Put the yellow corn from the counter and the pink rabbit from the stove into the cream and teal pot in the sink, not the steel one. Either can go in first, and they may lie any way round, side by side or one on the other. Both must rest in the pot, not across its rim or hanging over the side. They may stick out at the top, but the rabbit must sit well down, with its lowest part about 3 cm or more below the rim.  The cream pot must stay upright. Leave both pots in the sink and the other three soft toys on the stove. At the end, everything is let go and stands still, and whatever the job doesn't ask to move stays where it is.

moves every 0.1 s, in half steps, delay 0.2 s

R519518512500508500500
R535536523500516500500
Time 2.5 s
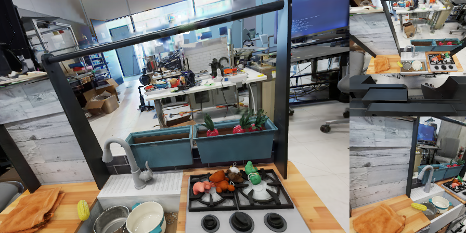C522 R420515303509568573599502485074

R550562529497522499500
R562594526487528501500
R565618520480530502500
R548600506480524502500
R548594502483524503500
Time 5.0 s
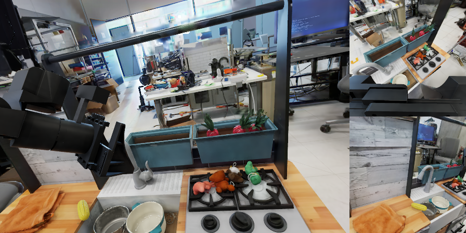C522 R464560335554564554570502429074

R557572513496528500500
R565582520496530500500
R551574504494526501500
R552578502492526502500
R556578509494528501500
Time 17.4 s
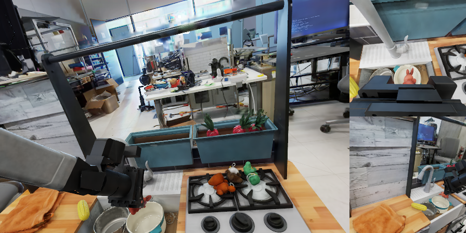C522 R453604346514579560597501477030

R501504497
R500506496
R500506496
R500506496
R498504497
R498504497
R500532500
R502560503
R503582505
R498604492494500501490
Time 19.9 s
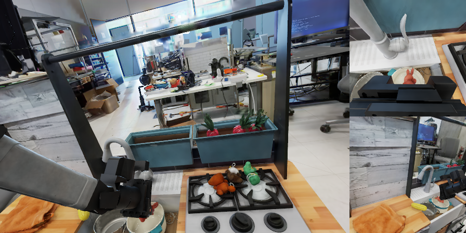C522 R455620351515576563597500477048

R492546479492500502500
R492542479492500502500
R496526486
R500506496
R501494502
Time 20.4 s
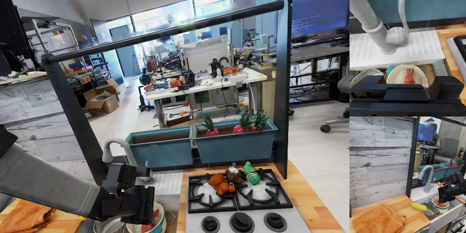C522 R454626348514579560597501477047

R501494502
R501494502
R501494502
R501496502
R501494502
R501496502
R501496502
R501496502
R501496502
R501496502
R499466503
R499436505
R490400506500496500500
R480372514503490498500
R454376513508474498500
R427396506506460499500
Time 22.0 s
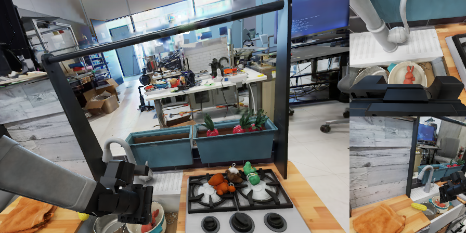C522 R453617347513580559597501477047

R404432492498450501500
R398454484495446503500
R425470487497458502500
R428468492498456501500
R425466496498454501500
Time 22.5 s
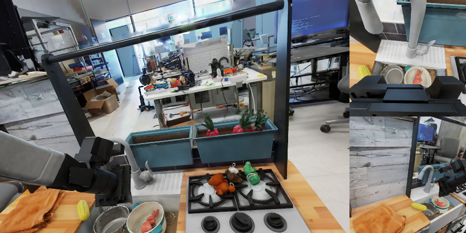C522 R438603348498579561600500504047

R411466499497448499500
R401468505499444498500
R400470513499442498500
R414466523503446498500
R440464533508458498500
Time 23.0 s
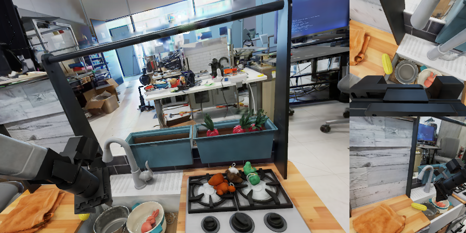C522 R422602344480584550594503534047

R453474526506466499500
R458486516502472499500
R460494512500474500500
R461500509500476500500
R465506507498480501500
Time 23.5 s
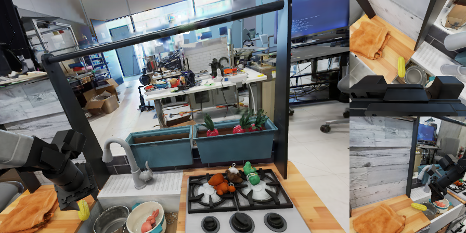C522 R412597348470583546584500554047

R474514499497486502500
R478516499497488502505
R476520495494488501505
R475520496494486501500
R470520497494486501500
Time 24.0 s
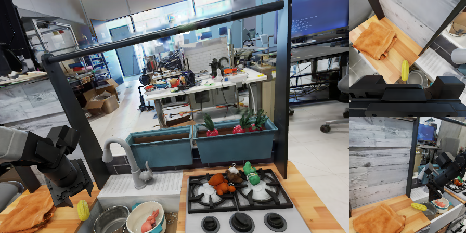C522 R408595349467583544579499561053

R475520496494488501500
R482520497497492502500
R487520498497494502500
R491520496497496502500
R491520496
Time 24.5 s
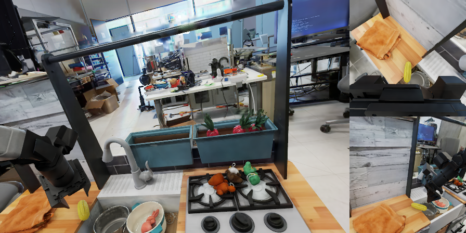C522 R405595349465584542576499565053

R491520496495498503500
R492516495
R493510497
R496502500
hold
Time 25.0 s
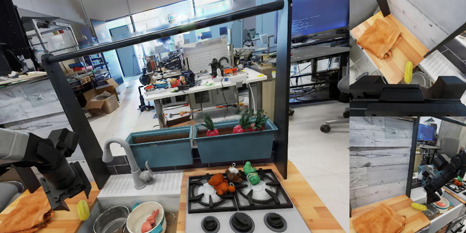C522 R405598348464584540575501566053

hold
hold
hold
R491518508501504502500
R483534519503508501500
R476550526504510502500
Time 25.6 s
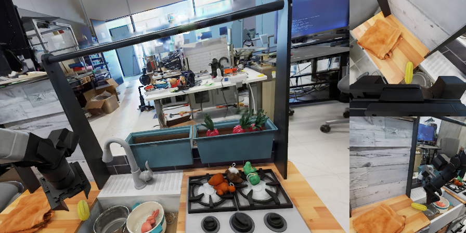C522 R404598349463584540575501566053

R476554521501512502500
R483542519501512502500
R494532517500512500500
R501524518502510499500
R506522518503510498500
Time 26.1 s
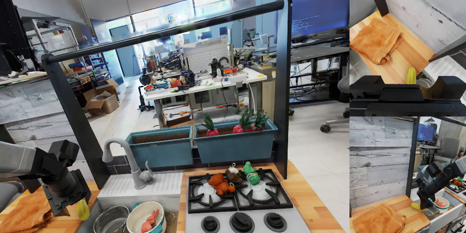C522 R398608352462583542577503564053

R505520513502508496500
R504514507501506497500
R504514507501506497500
R503512510502506496500
R506514510502506496500
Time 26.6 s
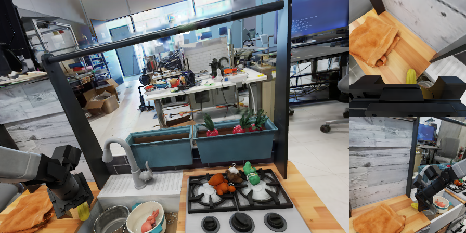C522 R398612354463582543578503562053

R505518509
R507514508
R507508508
R507502508
R507498508
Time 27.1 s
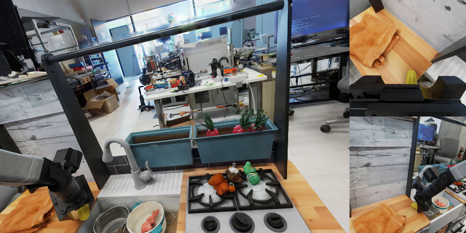C522 R397615354463582543578503562053

R507498508
R508500505
R507500503
R505500501
hold
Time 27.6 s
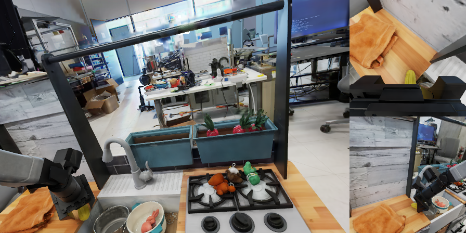C522 R398615355465582544579501561053

hold
hold
hold
R499500498500498500460
R499500498500498500460
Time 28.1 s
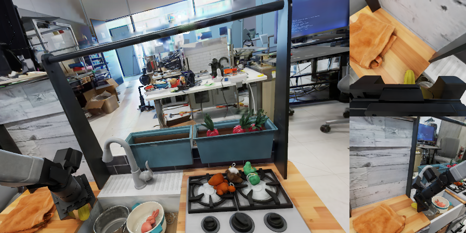C522 R398615355465582545580501560045

R499500498500498500463
R499500498500500500474
R499500498500500500475
R499500498500500500475
R505470492
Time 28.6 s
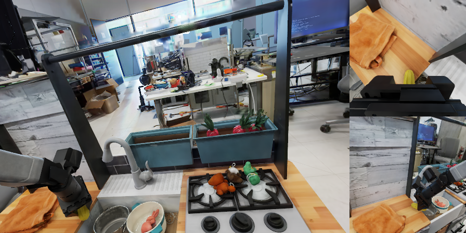C522 R398615355465582545580501560026

R509440488
R533420481500514500490
R555400486503526501490
R576406499507540500490
R596422506509550499490
R606446498504556500490
R601464486500558500490
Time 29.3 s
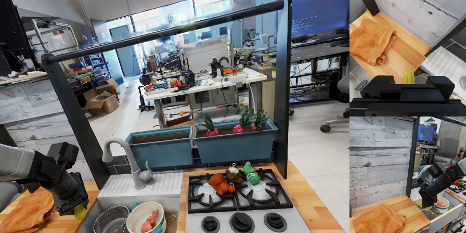C522 R405605351471583548587501550026

R599470486500558500490
R598468493502558499490
R601466498503558498490
R605468501503558498490
R605472501503556498490
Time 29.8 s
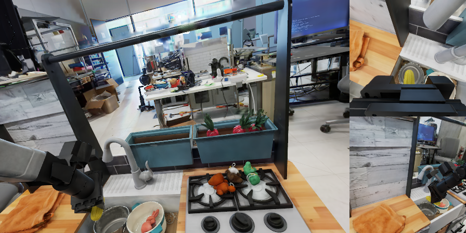C522 R422607348488584553598502518026

R599478502503552498490
R579478507503542498490
R567482511504536500490
R559484514504532500490
R556492509502528499490
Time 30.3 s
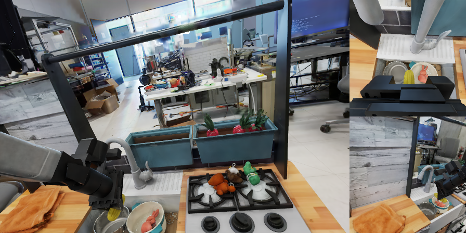C522 R437606347505585553600501490026

R551502500500526500490
R545508497498522501490
R535508496498516501490
R533506497498514501490
R534504498500514500490
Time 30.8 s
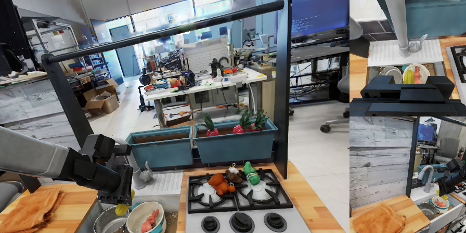C522 R444606348511584553598501478026

R537504499500516500490
R538504498499518498490
R532504499499514498490
R528500500500510500490
R522500498498508501490
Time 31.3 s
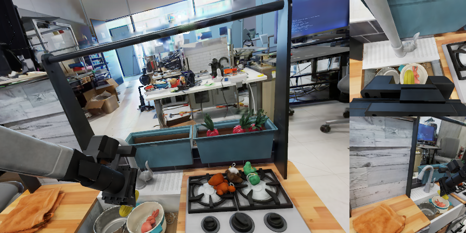C522 R447606348515584552596500472026

R521500499498508501490
R521500499500506500490
R521500499500506500490
R517502497
R511500498
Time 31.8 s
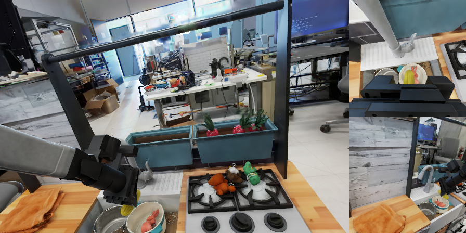C522 R449606348516584551595500470026

hold
hold
hold
R501528509
R504554514
R504574511
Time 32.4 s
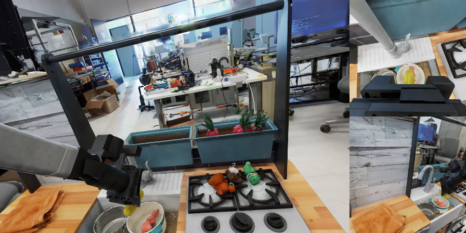C522 R450608349517584551595500469026

R503574505
R501548506
R504530511
R506520518506500499490
R505520516506500499490
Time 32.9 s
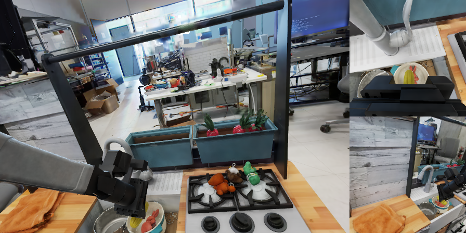C522 R450622348516586549595500469026

R502520508
R501520502
R502516503
R502514508
R502512508
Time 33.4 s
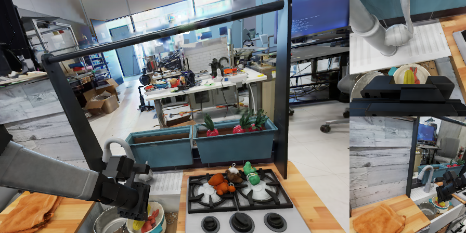C522 R450626349516585550595500469026

R501516506
R502514503
R501510502
R500506500
hold
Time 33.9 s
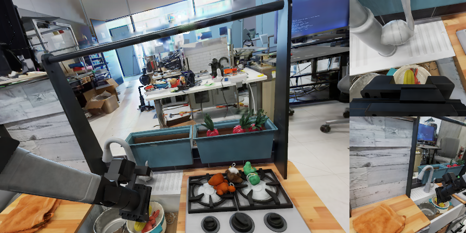C522 R451628350516585550595500469026

hold
hold
hold
R499504498
R500504496
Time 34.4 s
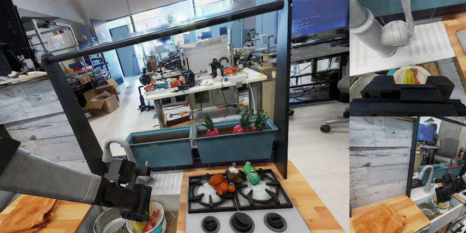C522 R451628351517584551595500469026

R500502496
R498502497
R500504496
R500502496
R498502497
R498502497500500500516
R500502496500500500516
R500504496498500501515
R498504492
R499504494
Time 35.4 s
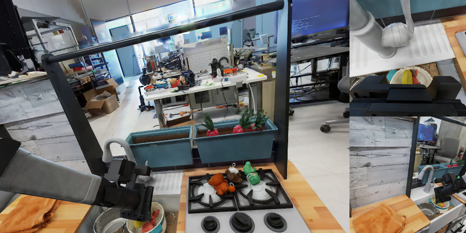C522 R451628351517584552595500469040

R497504495
R497502495
R500474496
R501444495
R503406498
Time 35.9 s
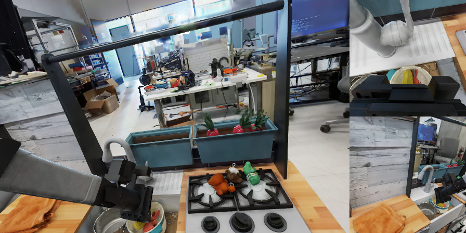C522 R450629349516585550595500469040

R510366513508498498500
R509330523513498495500
R510352536518498494500
R503346528518498494500
R495350503513498495522
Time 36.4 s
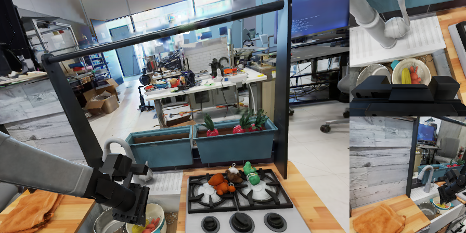C522 R450614344515587546595500468040

R486346480511498496522
R490356492513498495522
R492370502516498495509
R495406512513498495506
R495436512511498496500
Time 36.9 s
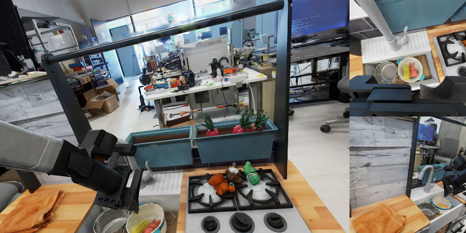C522 R448595338516587547595500468075

R498454515510498497500
R499454517510498497500
R500450523511498496500
R500450523511498496500
R499452522511498496500
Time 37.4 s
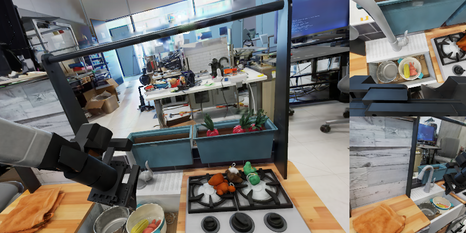C522 R448594338516587547595500468074

R499464517508498498500
R498484508
R498500504
R497504502
R497504502
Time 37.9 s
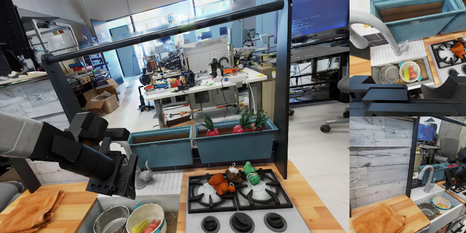C522 R449588340517584551595500468074

R497504502
R497504502
R497504502
R498504501
R498504501
R501504502
R501504502
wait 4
R500504500
R499506498
R501506497
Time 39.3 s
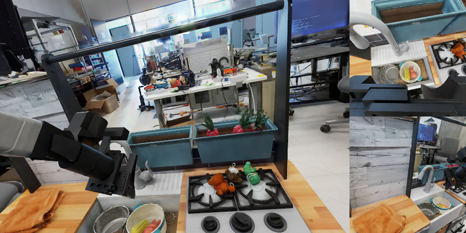C522 R448588340517584551595500468074

R501506497
R499506498
R501506497
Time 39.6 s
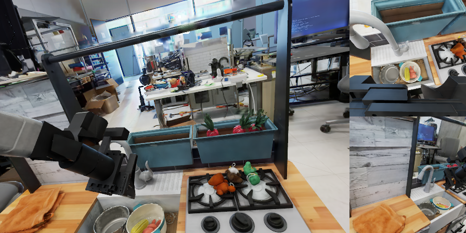C522 R448588340517584551595500468074

done
